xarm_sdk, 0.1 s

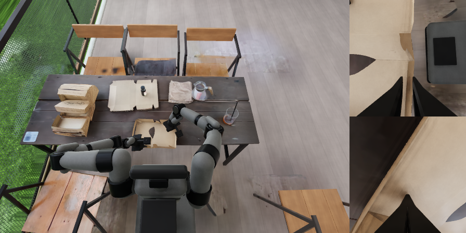R 415 -32 14, -5 16 -99, -52 84 16, 0. L 288 126 44, 8 -54 -84, -99 3 -12, 13. Camera -126 -35 1210, 47 -2 -88, -1 -100 2
right.set_servo_cartesian([415.3, -31.9, 14.3, 170.7, 2.3, -148.6])
right.set_gripper_position(0)
left.set_servo_cartesian([288.4, 125.7, 44.3, -172.1, -32.0, -95.8])
left.set_gripper_position(123)

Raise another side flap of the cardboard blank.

right.set_servo_cartesian([411.3, -34.8, 8.3, 171.4, 1.3, -148.6])
left.set_servo_cartesian([282.5, 124.4, 39.7, -177.2, -35.3, -95.0])
left.set_gripper_position(137)
